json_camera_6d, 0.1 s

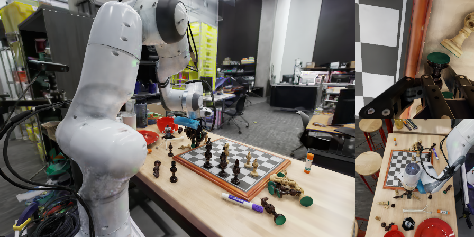R 97 141 952, 6 94 32, -74 -18 65, 19. Camera 399, 0 -97 -26
{"arm": {"position": [0.097, 0.141, 0.952], "rotation": [-0.668, 0.278, -0.690, -0.742, -0.177, 0.647], "gripper": 0.019}}

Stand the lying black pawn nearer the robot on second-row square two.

{"arm": {"position": [0.097, 0.141, 0.952], "rotation": [-0.667, 0.279, -0.691, -0.743, -0.176, 0.646], "gripper": 0.000}}
